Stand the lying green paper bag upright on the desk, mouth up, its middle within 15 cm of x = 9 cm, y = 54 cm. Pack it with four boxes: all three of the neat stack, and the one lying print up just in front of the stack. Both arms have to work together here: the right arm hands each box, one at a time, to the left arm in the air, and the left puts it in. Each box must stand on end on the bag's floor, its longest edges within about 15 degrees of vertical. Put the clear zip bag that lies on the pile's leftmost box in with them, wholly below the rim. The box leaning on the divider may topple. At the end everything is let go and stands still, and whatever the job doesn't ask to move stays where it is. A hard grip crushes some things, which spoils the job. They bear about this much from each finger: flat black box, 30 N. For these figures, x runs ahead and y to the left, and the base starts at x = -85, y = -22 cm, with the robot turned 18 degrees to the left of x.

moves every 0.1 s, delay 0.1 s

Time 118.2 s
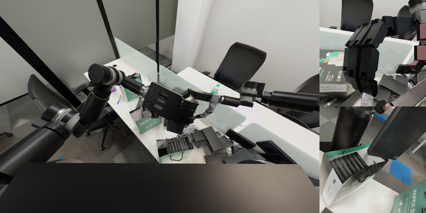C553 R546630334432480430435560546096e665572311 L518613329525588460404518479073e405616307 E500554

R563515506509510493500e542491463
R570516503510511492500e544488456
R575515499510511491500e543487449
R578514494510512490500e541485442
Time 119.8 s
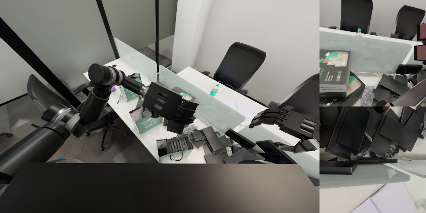C553 R652642308419558487510535593096e699547215 L518613329525588460404518479073e405616308 E500554

R514497486503504495500e490494477
R508498492501502497500e494497487
R503499497e498499496
hold
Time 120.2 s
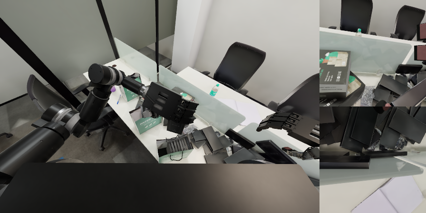C553 R657641303423563492516531594096e695545206 L518613329525588460404518479073e405616308 E500554

hold
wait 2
R503501498501501500500e499501497
R511502493502502498500e495500489
R521504485503505495500e490499479
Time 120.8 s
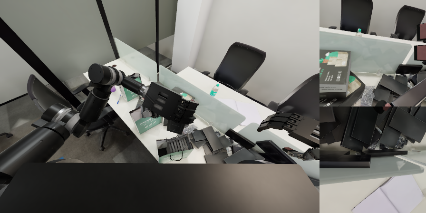C553 R658641302423564493517530594096e694545204 L518613329525588460404518479073e405616308 E500554

R530507475504508492500e483499468
R534509465505510491500e477500459
R536511457506512490500e470503453
R534514449506514489500e462507449
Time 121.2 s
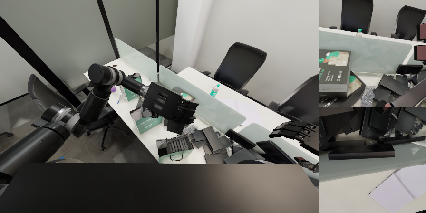C553 R671645291432573507531520593096e686545190 L518613329525588460404518479073e405616308 E500554

R527517442506515489500e455511447
R517520437506516489500e448515448
R505524435506517490500e441520450
R490527437506518491500e436525455
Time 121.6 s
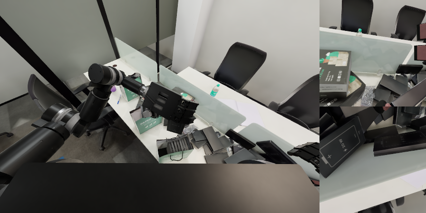C553 R682652266450582528553503585096e667550168 L518613329525588460404518479073e405616308 E500554

R476530443506518492500e432527462
R463531451505517494500e430529470
R452530460505516495500e430529478
R444528471505515496500e431528485
